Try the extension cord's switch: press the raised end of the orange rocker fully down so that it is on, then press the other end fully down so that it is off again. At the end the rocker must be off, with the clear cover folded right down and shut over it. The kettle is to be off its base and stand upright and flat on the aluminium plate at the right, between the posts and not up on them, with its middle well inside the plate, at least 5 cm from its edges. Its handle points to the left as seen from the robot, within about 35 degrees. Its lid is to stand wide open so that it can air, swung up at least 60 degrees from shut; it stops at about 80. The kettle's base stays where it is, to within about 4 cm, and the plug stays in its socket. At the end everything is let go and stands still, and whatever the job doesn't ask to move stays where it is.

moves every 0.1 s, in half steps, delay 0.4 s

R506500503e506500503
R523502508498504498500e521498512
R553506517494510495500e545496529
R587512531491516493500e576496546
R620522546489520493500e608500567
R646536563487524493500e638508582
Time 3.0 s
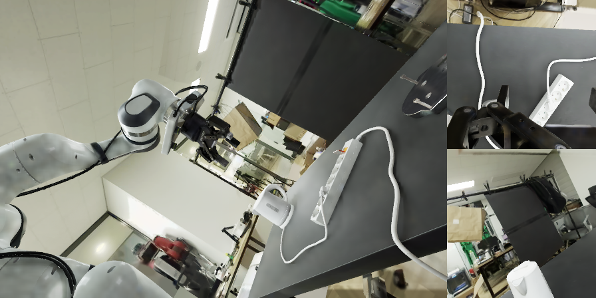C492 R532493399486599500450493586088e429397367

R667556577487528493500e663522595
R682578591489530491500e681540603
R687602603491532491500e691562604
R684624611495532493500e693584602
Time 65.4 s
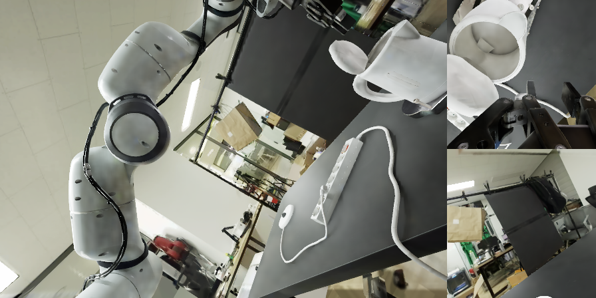C492 R614514348483598511445500416036e508449356

R502506496
R502506498
R502506500
R502506500
R502504500
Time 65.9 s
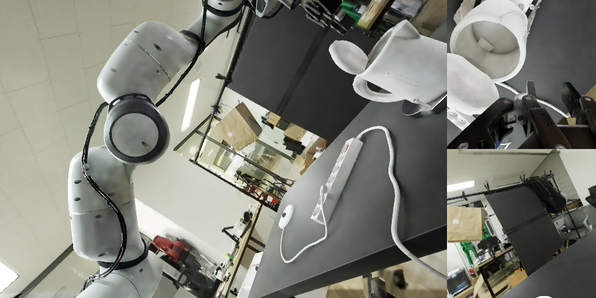C492 R614513348483598511446500416036e508449356

hold
hold
hold
hold
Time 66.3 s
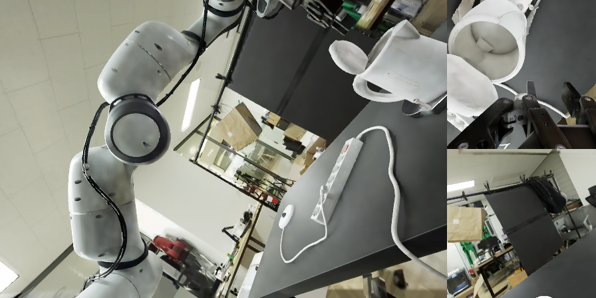C492 R614514348483598511446500416036e508449356

hold
hold
hold
hold
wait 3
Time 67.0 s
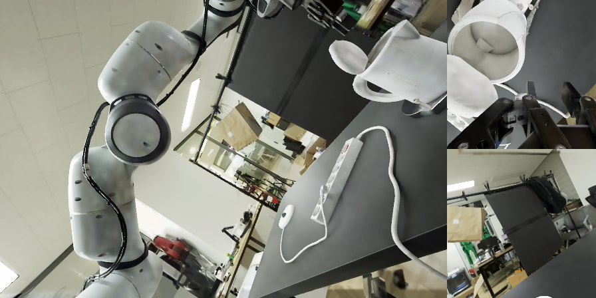C492 R614514348483598511446500416036e508449355

hold
hold
hold
hold
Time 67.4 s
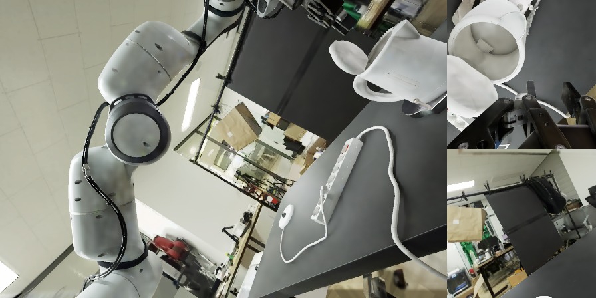C492 R614514348483598511445500416036e508449355

done
